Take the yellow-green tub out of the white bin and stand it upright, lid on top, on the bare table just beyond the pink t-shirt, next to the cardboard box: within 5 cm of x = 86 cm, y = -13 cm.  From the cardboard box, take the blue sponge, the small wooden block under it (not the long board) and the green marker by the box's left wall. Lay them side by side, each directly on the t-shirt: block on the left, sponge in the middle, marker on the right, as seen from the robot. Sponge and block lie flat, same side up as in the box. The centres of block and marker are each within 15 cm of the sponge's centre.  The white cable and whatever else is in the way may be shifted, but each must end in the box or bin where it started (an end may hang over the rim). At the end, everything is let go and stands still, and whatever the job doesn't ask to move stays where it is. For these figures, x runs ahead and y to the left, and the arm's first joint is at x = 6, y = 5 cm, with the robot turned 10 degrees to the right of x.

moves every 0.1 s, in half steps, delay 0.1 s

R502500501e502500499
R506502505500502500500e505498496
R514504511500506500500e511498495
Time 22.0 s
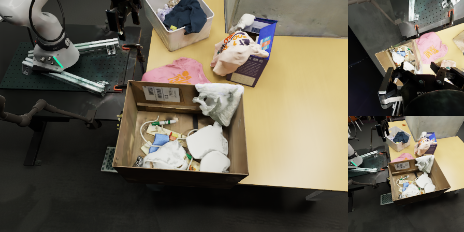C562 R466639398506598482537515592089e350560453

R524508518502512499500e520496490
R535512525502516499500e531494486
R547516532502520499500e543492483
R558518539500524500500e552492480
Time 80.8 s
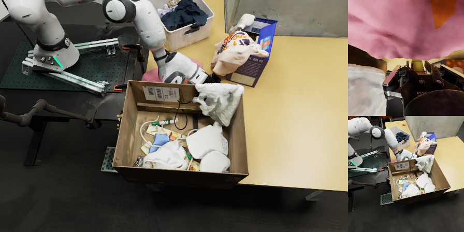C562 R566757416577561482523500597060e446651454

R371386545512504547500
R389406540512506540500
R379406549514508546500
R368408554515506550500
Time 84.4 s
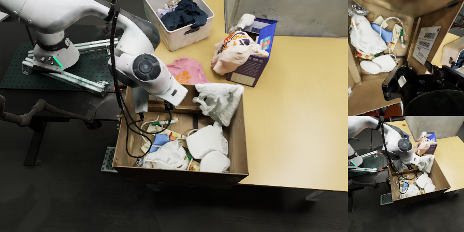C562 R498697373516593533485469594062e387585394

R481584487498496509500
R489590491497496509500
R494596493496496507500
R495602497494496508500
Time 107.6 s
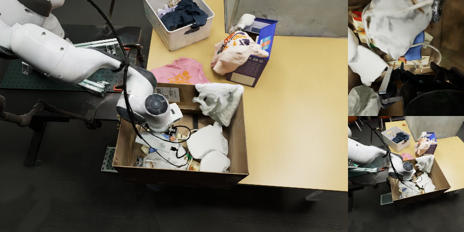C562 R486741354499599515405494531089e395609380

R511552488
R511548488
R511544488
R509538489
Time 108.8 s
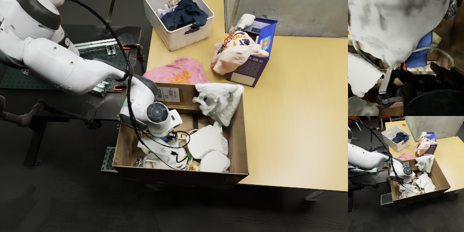C562 R487752354499599515405494531089e398617378

R508512491
R508512491
R507512494
R505510496
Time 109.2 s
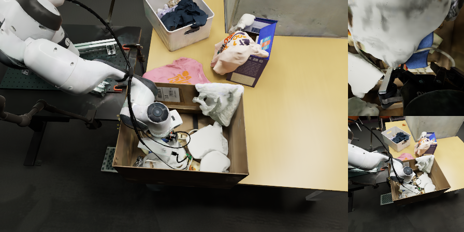C562 R487753353499599514405495531089e398618378

R504506499
hold
hold
hold
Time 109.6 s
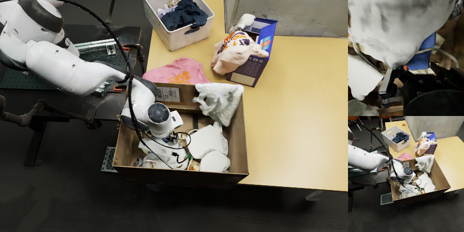C562 R488754353499599514405495532089e398619378

hold
hold
hold
hold
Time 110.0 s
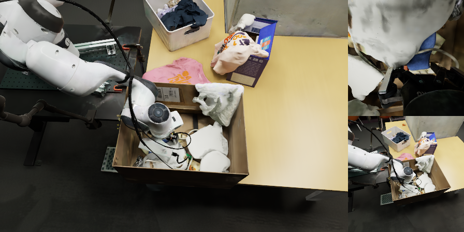C562 R488754353500599513405495532089e399619378

hold
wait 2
R498496501501500502460
R498496501501500502460
R498496501501500502460
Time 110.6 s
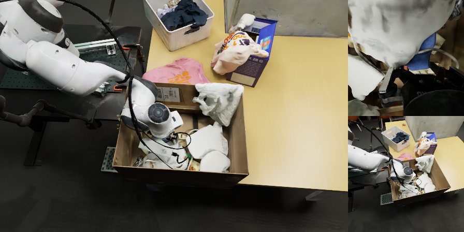C562 R488754353500599513405495532081e399619378

R498496501501500502460
R498498501501500502460
R496498501501500502460
R496498501501500502460
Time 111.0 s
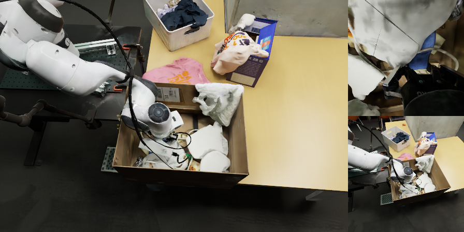C562 R488754353500599513405495532057e399619378

R496498501501500502460
R496498501
hold
hold
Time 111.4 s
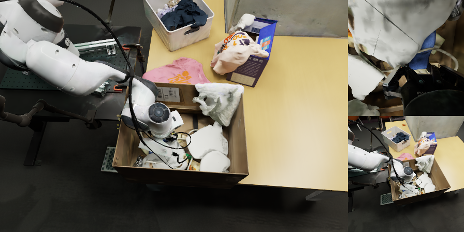C562 R488754353499599513405495532057e399619378

hold
R501488504510502497490
R502476506517502493490
R505458509530500489490
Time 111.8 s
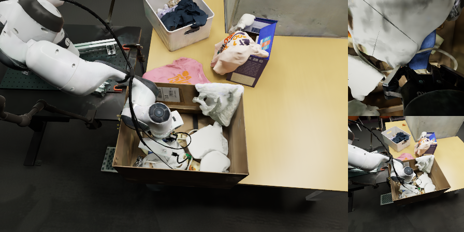C562 R487754353498599515406494532057e398619378

R505444509541498484490
R508438512546498480490
R515440514549498477490
R525454536537498478490
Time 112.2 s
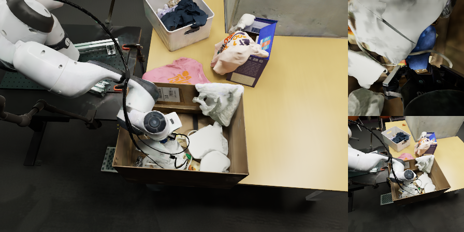C562 R486744355502595531406491532057e393618376

R535466554524498482490
R540474571513498488490
R540474584507498489490
R538462585504500493490
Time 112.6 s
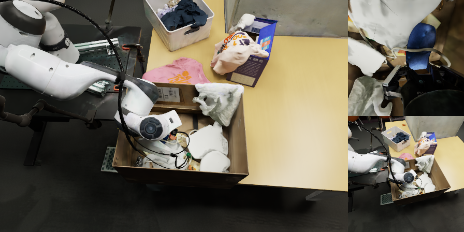C562 R490739362506591542405492531057e389619374

R532452580498502494490
R520420552485502500490
R509390529474502504490
R499364504462500507490
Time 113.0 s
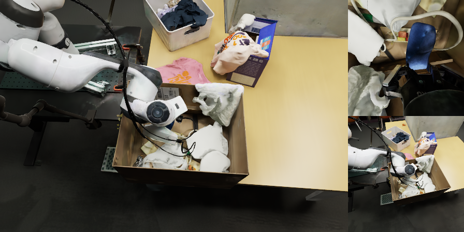C562 R495732374507590543405493530057e390614376

R491352490455500509490
R484392488463500509490
R478438490475500506490
R478480490485498505490
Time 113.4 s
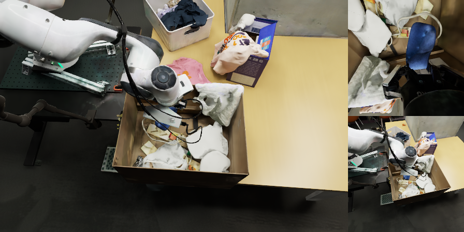C562 R497712375504596528405494532057e390598384

R481502491494500502490
R486510489
R490510488
R495506489
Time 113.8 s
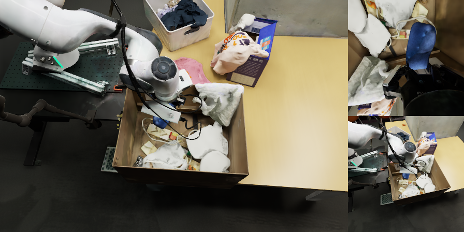C562 R495711375501597525405493532057e390594387

R500502494
R503500497
R506498498
R504498501
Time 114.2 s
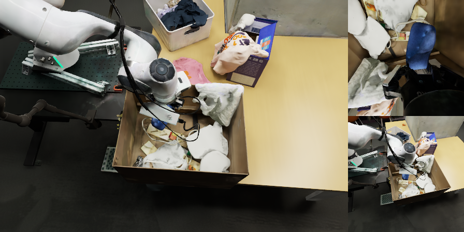C562 R494711374502597524405494532057e389594386

hold
hold
hold
hold
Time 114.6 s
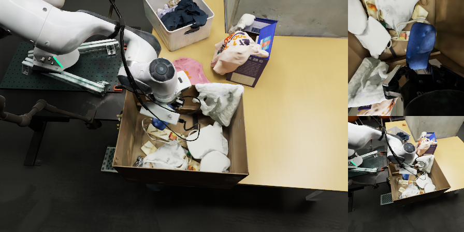C562 R495711374502597524405494532057e389594386

R501472504498508501490
R505446509496518501490
R508412520496532501490
R510384533497544503490
R510378541495550506490
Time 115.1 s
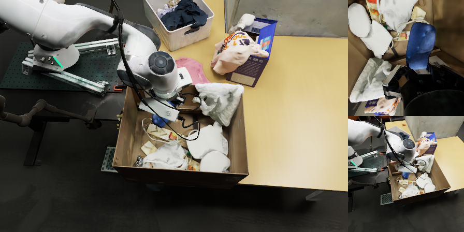C562 R496705374505597522409496540057e388590389

R507382546495554506490
R508400554496554507490
R509414558495556506490
R515430562495556506490
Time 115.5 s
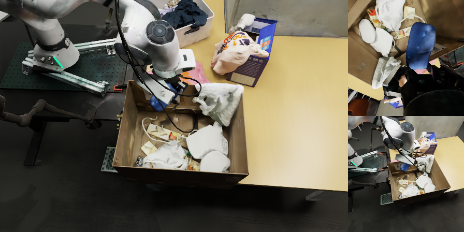C562 R500688380508598517422496562057e387580399

R518442566495556506490
R523458570495556506490
R529468577497556503490
R533482582497558503490
